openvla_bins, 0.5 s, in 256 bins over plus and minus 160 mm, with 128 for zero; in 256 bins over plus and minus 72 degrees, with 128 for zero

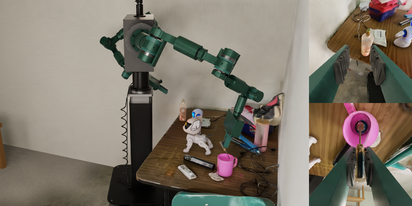R 362 208 1661, -25 91 33, 3 34 -94, 13. L 79 -85 2339, 82 54 20, 1 34 -94, 30. Base. Camera 936, 0 -94 -34

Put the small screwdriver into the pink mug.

127 171 144 128 128 128 0 128 128 128 128 128 128 95 128 128 128
